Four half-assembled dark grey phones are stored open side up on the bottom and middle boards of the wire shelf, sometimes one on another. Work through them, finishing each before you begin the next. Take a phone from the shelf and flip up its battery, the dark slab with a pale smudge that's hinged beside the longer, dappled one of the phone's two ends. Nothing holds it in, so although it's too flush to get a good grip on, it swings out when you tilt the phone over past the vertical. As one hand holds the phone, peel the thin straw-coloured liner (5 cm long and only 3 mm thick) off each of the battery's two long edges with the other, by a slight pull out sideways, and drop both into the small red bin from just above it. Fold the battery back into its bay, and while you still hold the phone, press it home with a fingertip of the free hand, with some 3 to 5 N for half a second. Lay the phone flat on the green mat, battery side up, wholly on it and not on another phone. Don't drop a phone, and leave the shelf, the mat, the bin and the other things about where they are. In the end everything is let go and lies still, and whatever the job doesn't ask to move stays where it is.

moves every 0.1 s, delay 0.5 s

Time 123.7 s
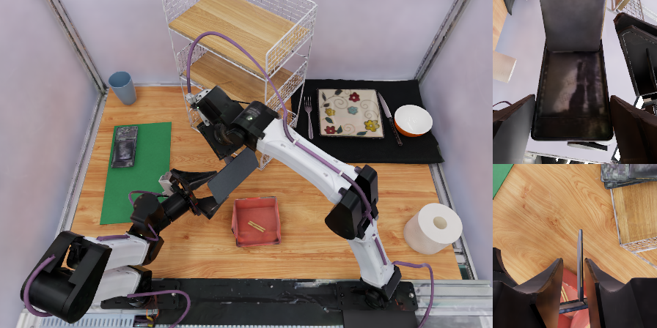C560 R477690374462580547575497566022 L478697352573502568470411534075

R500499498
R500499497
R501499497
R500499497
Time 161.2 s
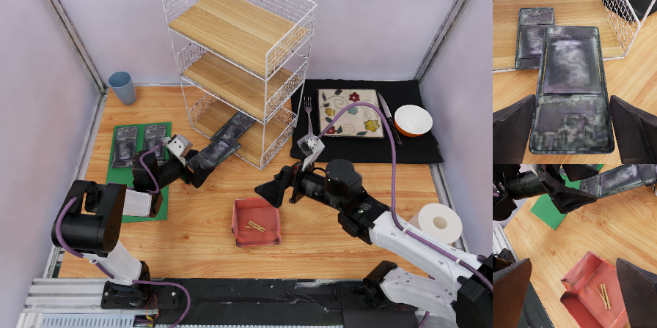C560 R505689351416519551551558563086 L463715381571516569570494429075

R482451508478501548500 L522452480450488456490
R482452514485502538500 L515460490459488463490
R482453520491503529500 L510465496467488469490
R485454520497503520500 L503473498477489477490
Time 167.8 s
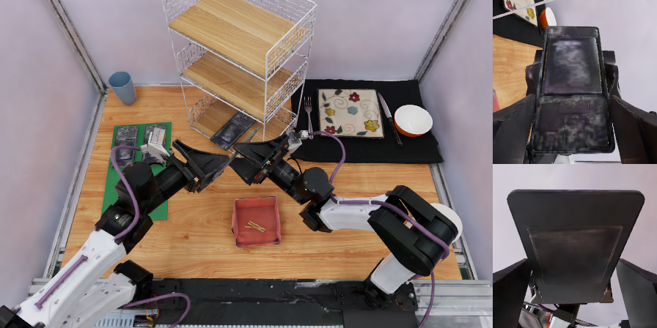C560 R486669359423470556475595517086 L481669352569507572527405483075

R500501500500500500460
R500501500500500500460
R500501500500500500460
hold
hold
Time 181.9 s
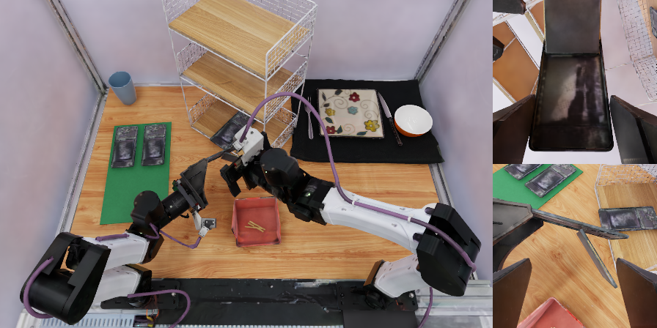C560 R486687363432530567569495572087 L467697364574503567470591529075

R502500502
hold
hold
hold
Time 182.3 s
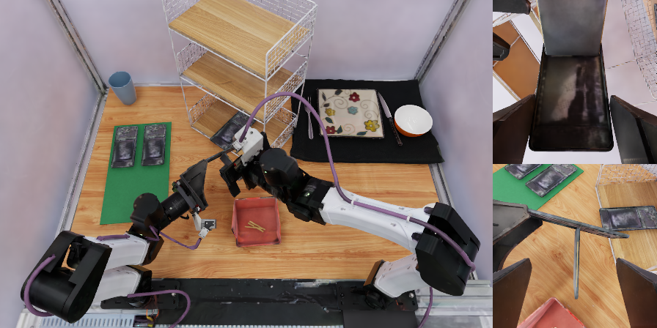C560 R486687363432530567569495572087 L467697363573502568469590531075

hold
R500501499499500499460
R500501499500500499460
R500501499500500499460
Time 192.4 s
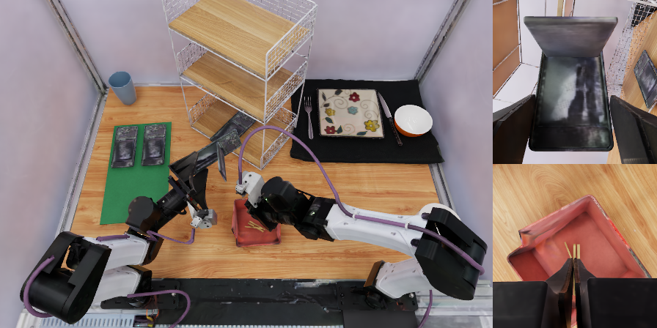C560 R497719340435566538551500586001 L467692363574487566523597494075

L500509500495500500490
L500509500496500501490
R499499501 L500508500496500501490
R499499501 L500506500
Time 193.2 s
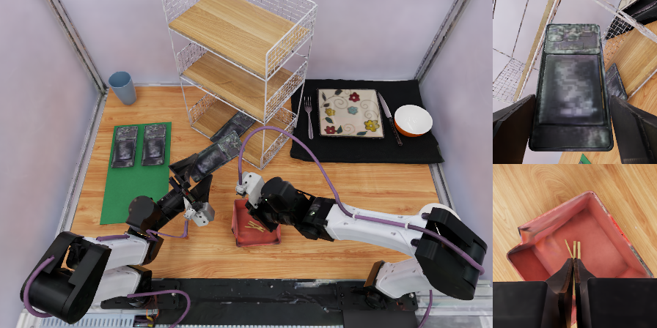C560 R498720340436567537551500586001 L468695363574488566537589474075

L500498500
hold
R499498501
R499498501
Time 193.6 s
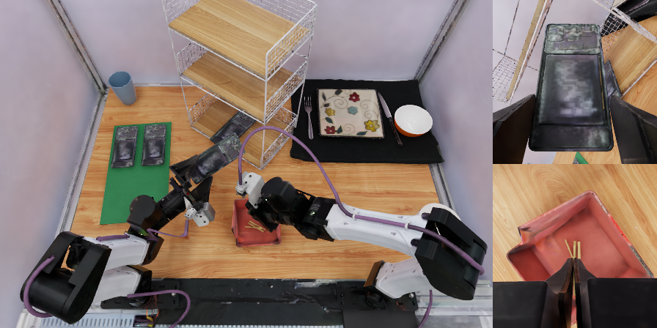C560 R498720340436567537551500586001 L468697363574491567537588471075

R499498501
R499498501
R499498501
R499498501501500501522 L501502499493501493490
R499498501501500501522 L502506498485502487490
R499498501501500501519 L506512495469504475490
L508517492456506465490
L511519488447506458490
L513520486441507454490
L514518483438507452490
L515516482436507452490
L515513481435507451490
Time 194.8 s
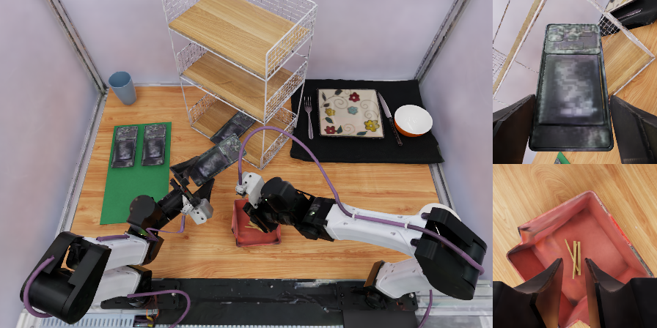C560 R498720340436567537551500586022 L468698362574491567547578458075

L515509481435506451490
R500492503499501499500 L514503482435505451490
R498483507499502498500 L513500483435505451490
R495465514499505497500 L510496486435504451490
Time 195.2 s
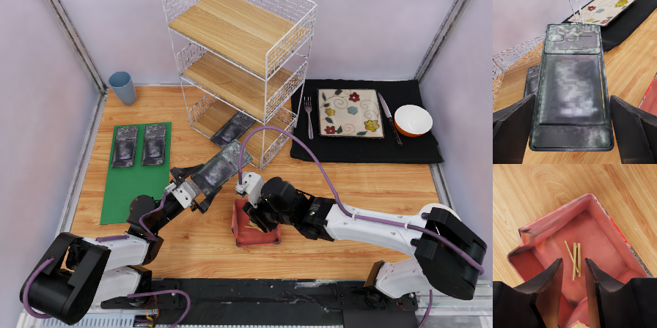C560 R497720340435566538551500586022 L472702359574492567567524429075

R492451519498506497500 L508492488435504450490
R494444524496509495500 L506490492435503450490
R500445527494512491500 L504489494435503450490
R504450526493513488500 L502491497440503455490
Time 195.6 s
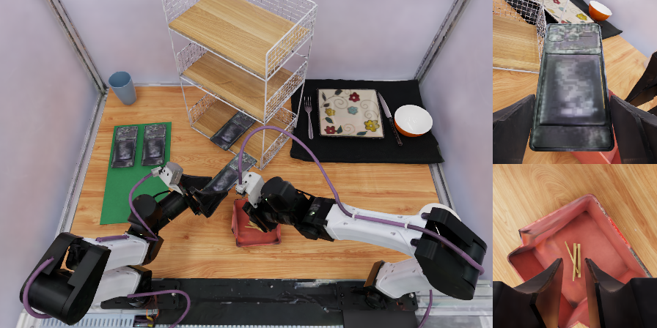C560 R497719340435566538551500586022 L475703355574495567557453433075

R507454524492513487500 L499493500444502459490
R508464523492513486500 L498497502454501468490
R508472524491513486500 L499500502463501475490
R502491531491515486500 L499502502475501484490
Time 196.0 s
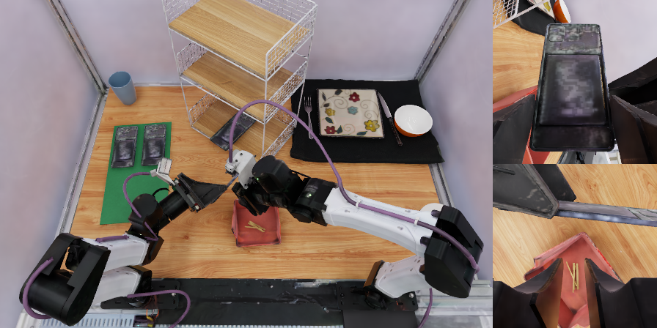C560 R490700346433562541553501585022 L478700351574497567520406473075

R496507537490516485500 L499502501485500490490
R493526539491516485500 L499503501491500495490
R492537538491516486500 L500504500494500498490
R499539528493514488500 L500505500496500499490
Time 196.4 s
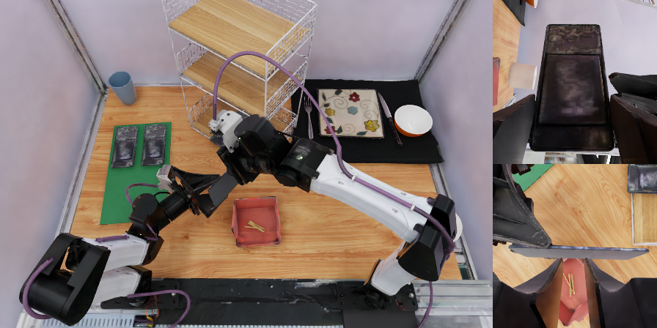C560 R484679356439565545561501579022 L478696351574499567482403519075

R502533522495512490500 L501505500497500500490
R508522513497509493500 L501504500
R510513508499507495500 L500504500
R512509505500505497500 L500504500
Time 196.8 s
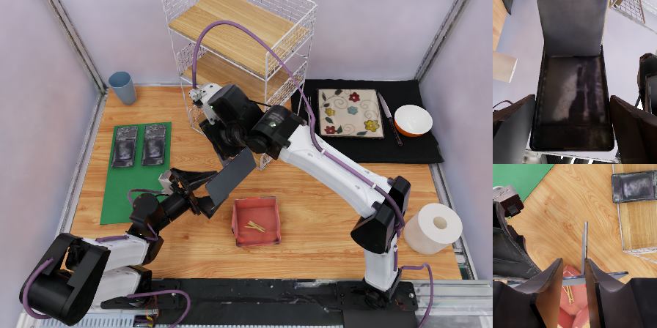C560 R476677368449571548569501572022 L478696352574500567471410532075

R512508504500505497500 L500503499
R512507503500504497500 L500503499
R511497504501504499500 L500502499
R510494505502504499500 L500502499
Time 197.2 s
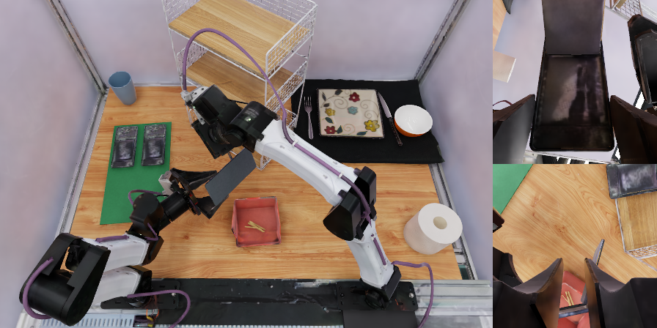C560 R473686373458577548575499567022 L478696352574501568470411534075

R510494504502504499500 L500502499
R510494504502504499500 L500502499
R510494503501503499500 L500502499
R508494502 L500502499
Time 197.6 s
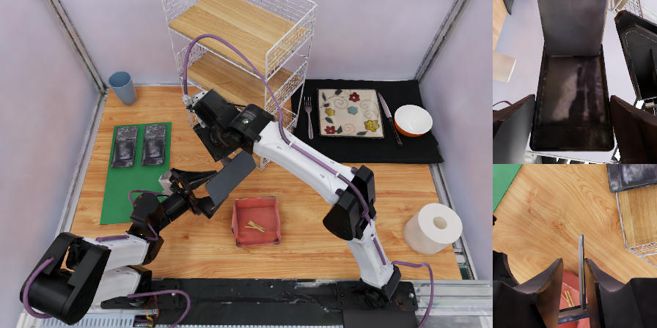C560 R474690373461579547575498566022 L478696352573502568470411534075

R506495500 L500502499
R504496498 L500502499
R502498496 L500502499
R501500497
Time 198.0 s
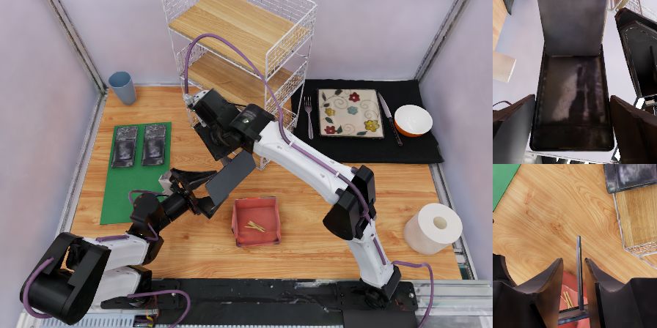C560 R475690374462579548576497564022 L478696352573502568470411534075

R500502498
R499502498
R498502499
R498501499
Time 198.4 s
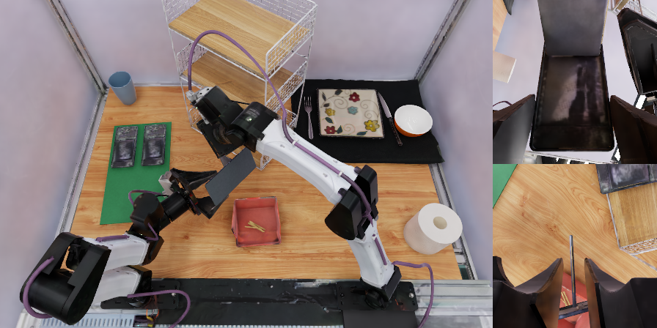C560 R476689375463578550578497563022 L478696352573502568470411534075

R497501499
R498501500
R498501500
R498501500
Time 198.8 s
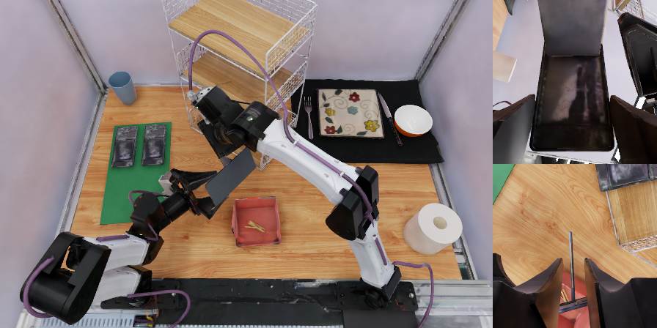C560 R477689375463579550578497563022 L478697352573502568471411535075

R498501500
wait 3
R498503499
R499505498500498501500
R499507498499497501500
R499509497499496502500
R498501497500496503500
R497496498501496503500
R497491499502497504500
R498491499502497503500
R499491499502497503500
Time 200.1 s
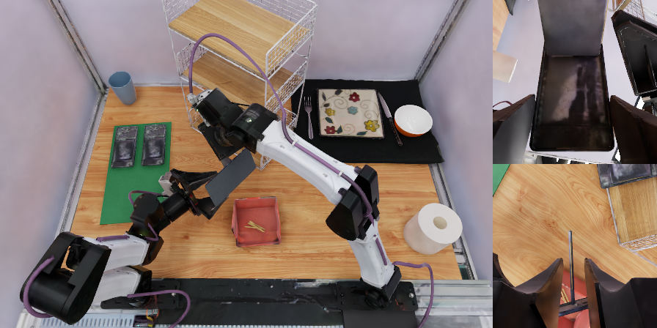C560 R477691374464580548577497563022 L478697352573502568471411535075

R499493499502497502500
R499494499501498502500
R500497500
hold
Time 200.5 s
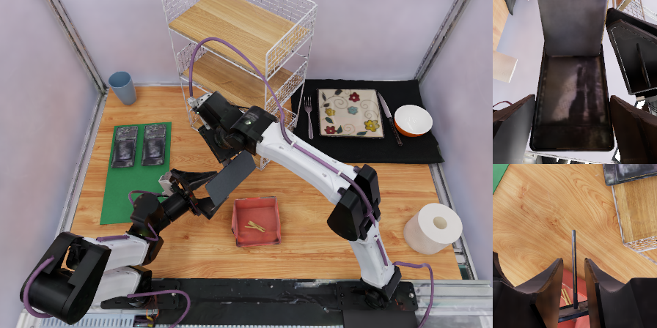C560 R477693374463580547577498564022 L478697352573502568471411535075

R501502501
R501502501
R501501501
hold
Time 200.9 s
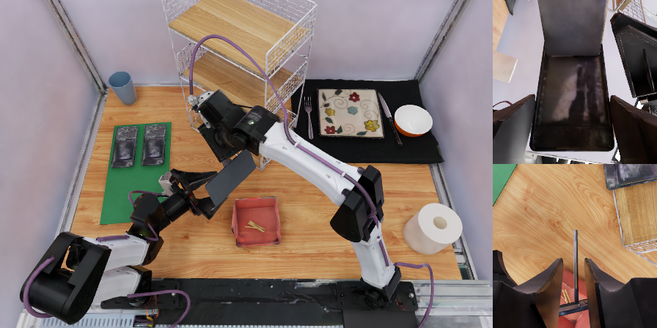C560 R476691373460578547576499565022 L478697352573502568471411535075

hold
hold
hold
hold
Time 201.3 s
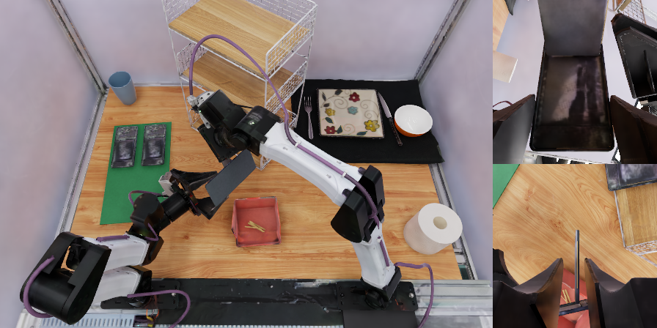C560 R476691373459578547575499566022 L478697352573502568471411535075

hold
R501502500501498498484
R501503500502497497484
R502505500501497498489
R503507499
R503508498500500499500
R502505498
R502501498
R502502498501501502500 L500498500
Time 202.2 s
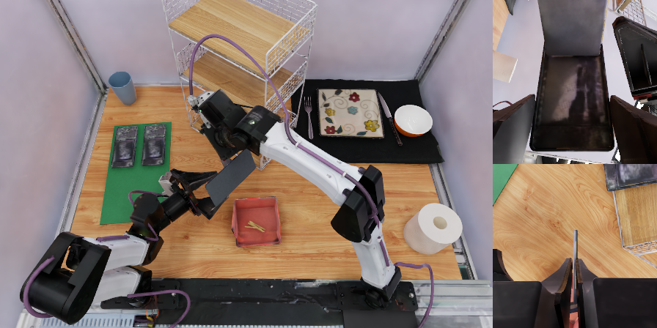C560 R477691373460578547574498567004 L478697352573502568471411535075

R502502497 L500498500
R502502498 L500498501
R501502498 L500498501
R501502498 L500498501
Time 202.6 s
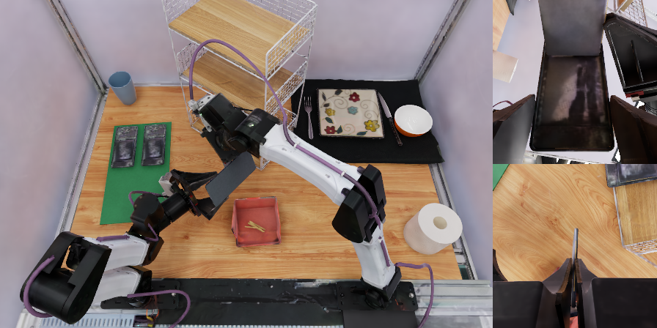C560 R477694373461579546574497567003 L478697352574503568471411535075

R501502498 L500498501
R501502498 L500498501
R501502498 L500498501
R501502499 L500498501
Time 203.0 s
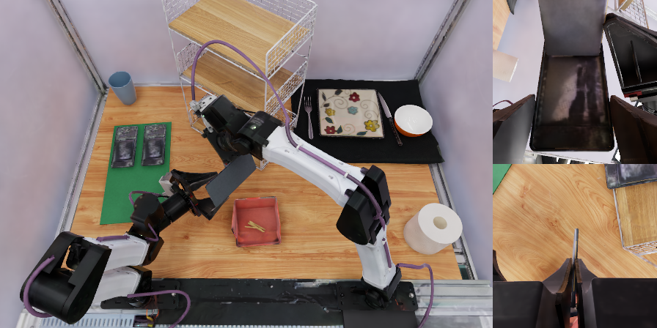C560 R478694373459578547574498567003 L478697352574503567471411535075

R501502499 L500498501
R501502499 L500498501
R501502499 L500498501
R501502499
R501502499 L500498501
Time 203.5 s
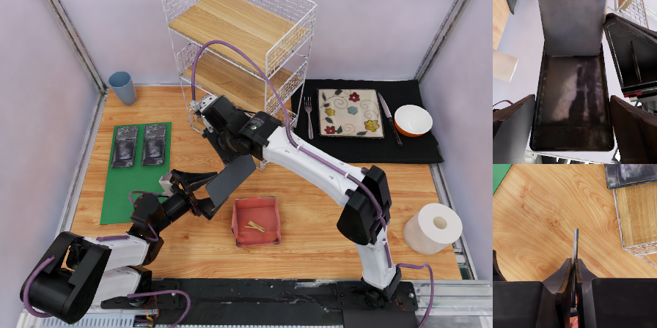C560 R478694373459578548574498567003 L478697352574503567471411535075

R501502499499500499496 L500498501
R501502499
R501502499 L500498501
R501502499
R501501499
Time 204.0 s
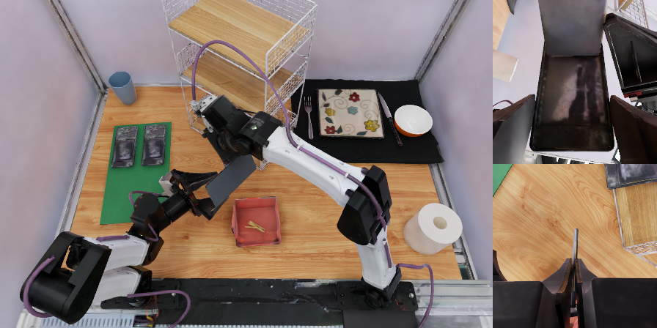C560 R478694373459578548574498567003 L478697352574503567471411535075

R501501499
L500498501
L499498501
L499498501
L499498501
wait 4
R500502500
R500502500
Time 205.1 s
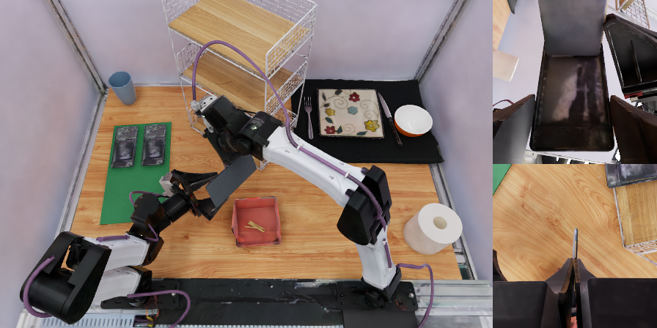C560 R478694373459578547574498567001 L478697351574503567471411535075

R500502500
R500502500
R498496502501498501499
R496490504501496502499
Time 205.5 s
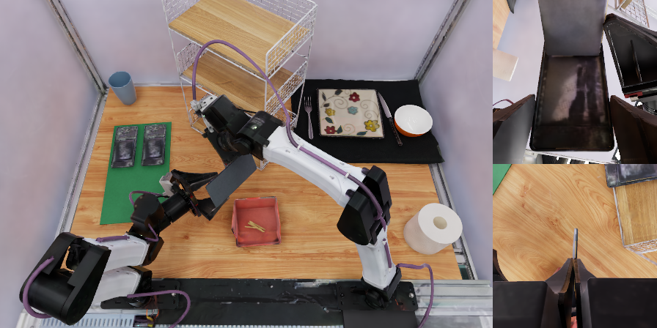C560 R478694373459578547574498567001 L478697351574503567471411535075

R493482506502493503499
R491475509503491504499
R490476511504490505499 L500504500
R490477512505491506499 L500508499497500501490
R490481512505493506499 L500512498495501502490
R490481512505495506499 L501513498495501502490
R490482512505497506499 L501513498495501502490
R490482511506497507499 L500513498495501502490
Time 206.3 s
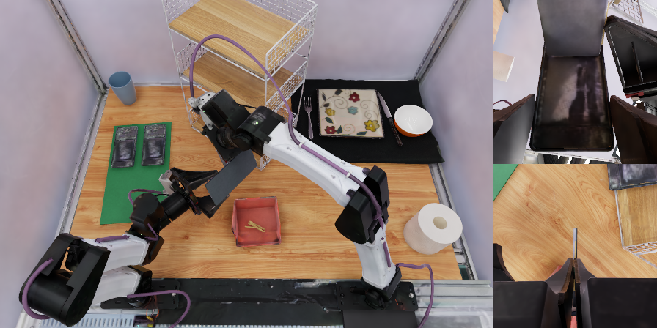C560 R477690372457578545571499570001 L478694352574499568470410532075

R489483510506498507499 L500513498495501502490
R488483510506498507499 L501512498495501502490
R488483510506499508499 L500509498497501501490
R488483509506499508499 L500500498
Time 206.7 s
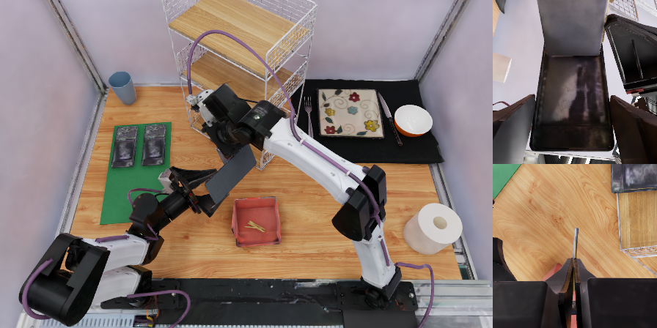C560 R477689373455579541567499574001 L478693352573498568469410530075

R490487509505499507499 L500495498503501499490
R492489507504499505499 L500491499504500498490
R496492505503499503499 L500489499504500498490
R498494503 L500490499504500498490
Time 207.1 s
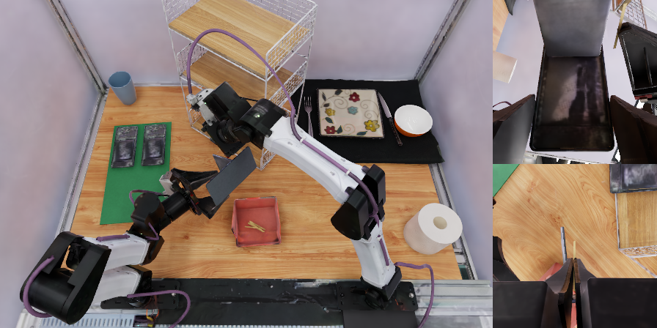C560 R477688373455579541566499575001 L478697352573503568471411536075

R500496501 L500491499504500498490
R501497500 L500492499503500499490
L500495500
hold
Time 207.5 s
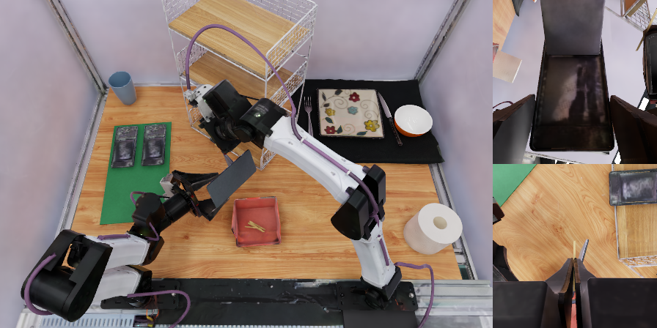C560 R475686375451575544566499575001 L478699352574506567472412538075

hold
L500503501
L500503501
L500503501
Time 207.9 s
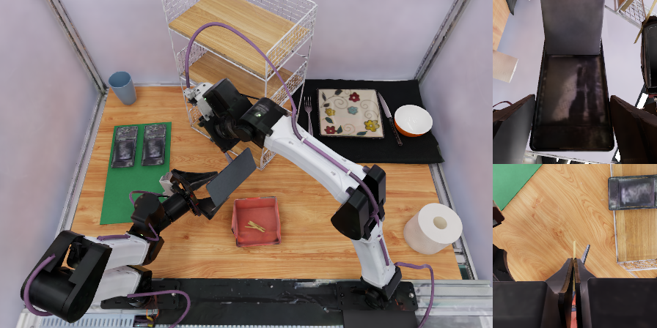C560 R474685376450574544565499576001 L478697352574502568471411535075

L500503501
L500502501
hold
hold
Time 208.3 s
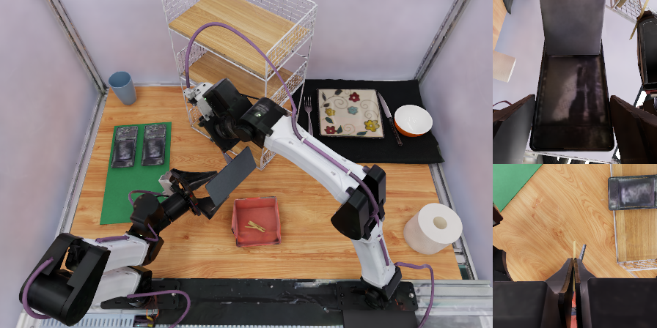C560 R474685376450574544565499576001 L478696352574501568471410533075

hold
hold
hold
hold
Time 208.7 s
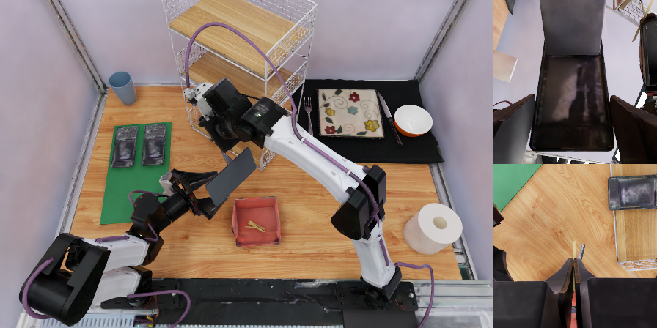C560 R474685376450574544565499576001 L478697352574502568471411535075

R505495493500499501499
R510491487500498501499
R520484475501496502499
R526480467502493503499
R532476457503491504499
R533472453504489505499
R532480449504488505499
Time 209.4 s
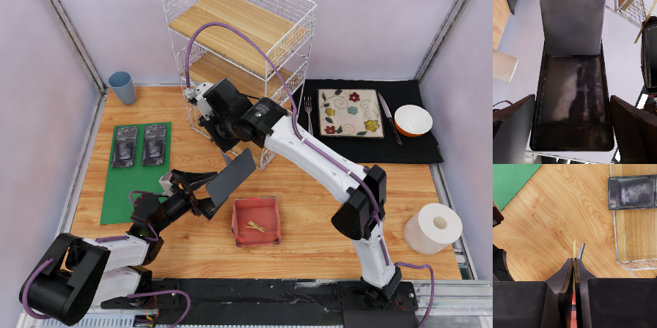C560 R475684375449574544565499576001 L478697352574503568471411535075

R531492447503487505499
R519527457501489502499
R505555467500491500499
R491578479499494499499
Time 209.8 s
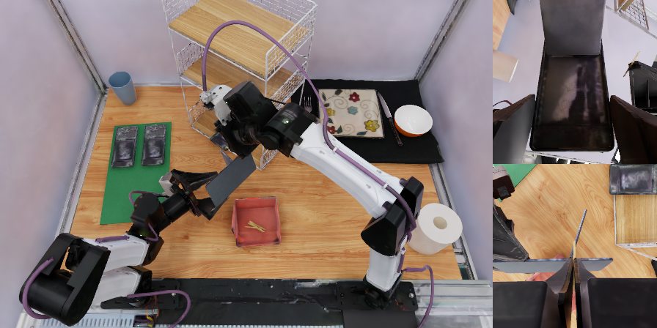C560 R486675365445571543562500579001 L478697352574503568471411535075

R484587487499496499499
R482584492
R482576493503499504499
R483563495504500506499
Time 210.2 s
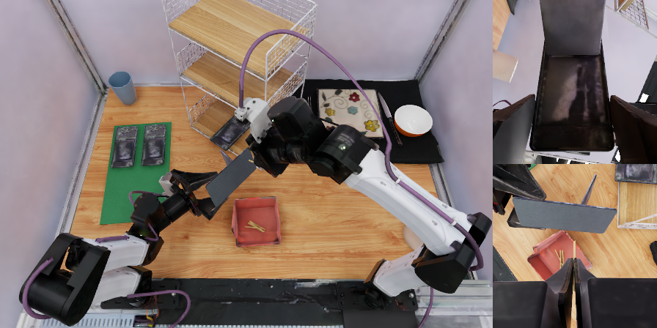C560 R500669350437566541555500584001 L478697352574503568471411535075

R484555497504501506499
R485542500504502506499
R486537500503502506499
R488530500502502504499 L500494499505500500490
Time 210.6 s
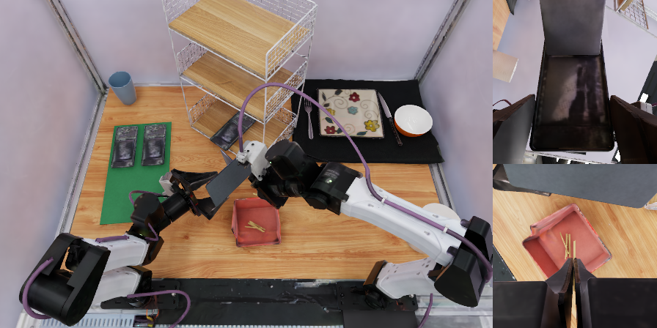C560 R501697343439571535550501587001 L478697352574503568471411535075

R491528499500502502499 L500489498509500500490
R493522499 L500481497517500501490
R495519498 L500475495524499502490
R497519497498502498499 L500477495527499506490
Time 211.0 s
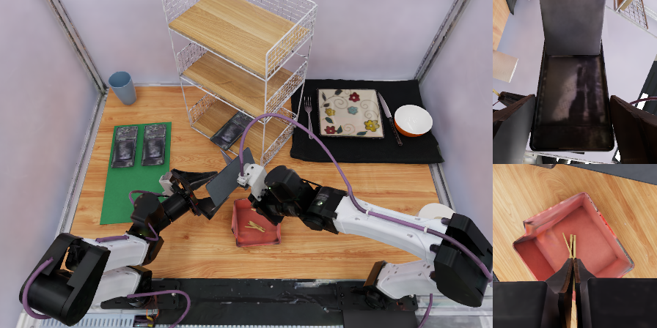C560 R500712340436568536549500587001 L478697352574503568471411535075

R499521496498502497499 L500483495528498509490
R500522496497502497499 L501493497527497514490
R501520496497502497499 L501500498527496517490
R502512498498502498499 L501506500530495522490
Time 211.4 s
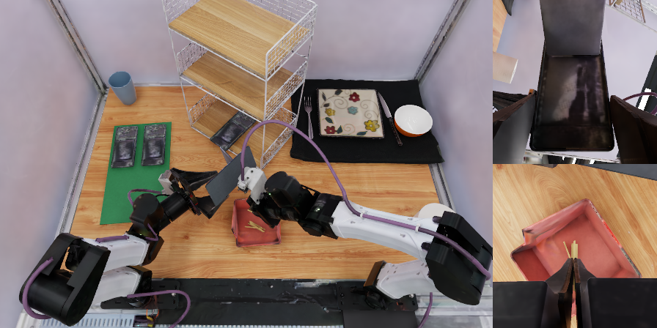C560 R498715341433564537549500587001 L478695351574499568472408528075

R500502500 L500509501533494525490
R499498501 L501516505535495531490
L501523508535497536490
L501523509529498533490
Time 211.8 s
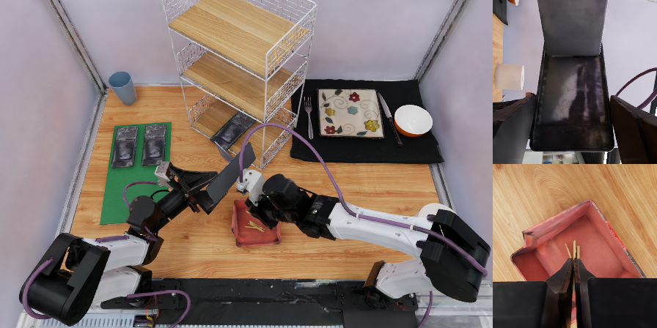C560 R497717340433565537549500587001 L478690351574489567479403508075

L500524508521499528490
L500522503511500519490
L500518501504500512490
L500512500501500506490
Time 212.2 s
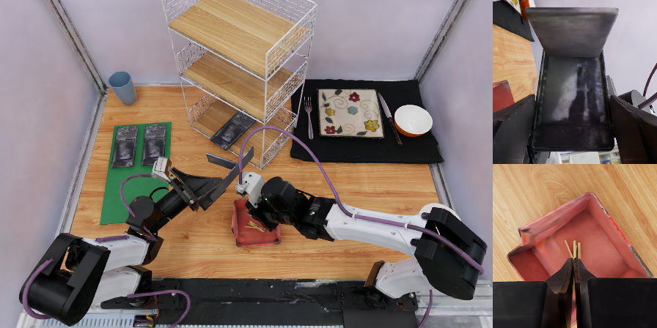C560 R497720340435566538551501586001 L478692351574488566506403475075

L500508500499500504490
L500506500
L500506500
L500505500
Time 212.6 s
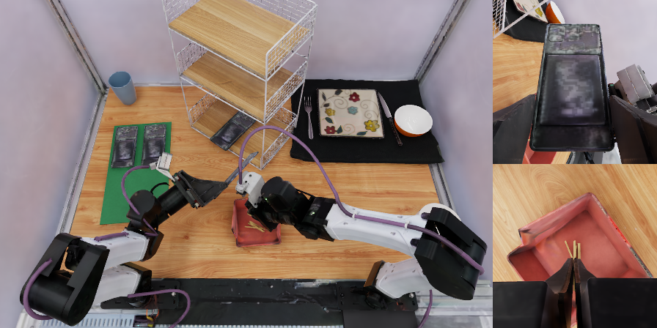C560 R497720340435566538551501586001 L478696353576492564529415455075

L500504500
L500502500
hold
hold
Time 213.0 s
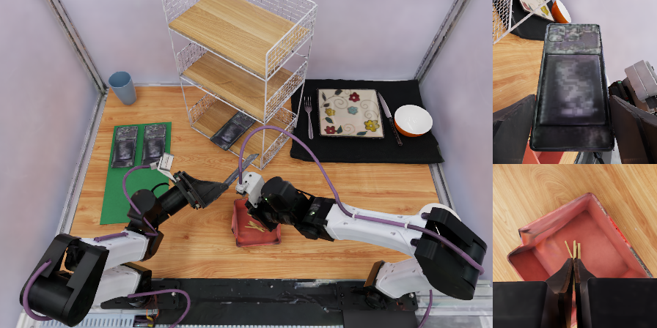C560 R497720340435566538551501586001 L478698353577494564532417454075

hold
hold
hold
R500500499500499500515 L499504502506500507490
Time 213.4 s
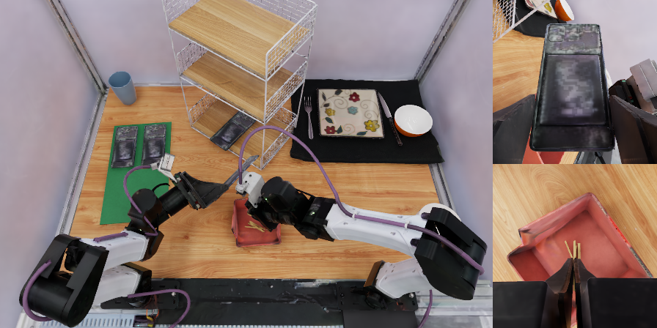C560 R497720340435566538551501586001 L478699353577496564533417455075

R500500499500500500515 L498510504512501514490
R500500499500500500513 L497517507522503526490
L495524509528505534490
R498491501502498503500 L493527509534507540490
R496482502504497506500 L491529508536509542490
R493465504507495512500 L491527506534511540490
